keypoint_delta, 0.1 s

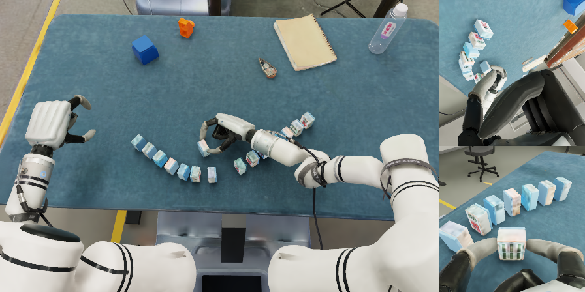R -60 813 350, -79 43 -45, -49 1 87, 31, tips 5 98 122, -4 128 138, -16 84 83, -30 82 71, -46 85 63. L -334 659 354, 65 63 42, -12 -46 88, 48, tips 21 87 129, 37 130 143, 35 81 84, 45 81 68, 59 83 57. Camera 856, -2 92 39, 100 3 0

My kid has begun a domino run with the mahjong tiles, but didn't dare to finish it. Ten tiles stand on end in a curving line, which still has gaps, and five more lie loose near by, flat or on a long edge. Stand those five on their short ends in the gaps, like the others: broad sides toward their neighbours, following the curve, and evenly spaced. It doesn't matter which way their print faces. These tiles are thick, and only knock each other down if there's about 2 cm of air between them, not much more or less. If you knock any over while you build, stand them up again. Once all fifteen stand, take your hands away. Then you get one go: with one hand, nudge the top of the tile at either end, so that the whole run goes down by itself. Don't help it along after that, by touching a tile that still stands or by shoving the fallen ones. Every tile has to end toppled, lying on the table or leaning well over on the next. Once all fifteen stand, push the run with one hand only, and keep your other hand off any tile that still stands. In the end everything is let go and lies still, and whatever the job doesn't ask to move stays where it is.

R497496500492500514507499485t500500500i500500500l500500500 L500500500499497506501503494t500501499i500500500
